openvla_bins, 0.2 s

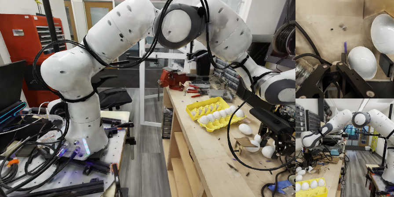R 494 216 587, -5 90 43, -5 -44 90, 59. Camera 467, 2 -90 -44

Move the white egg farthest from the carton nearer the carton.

128 128 127 129 128 128 171
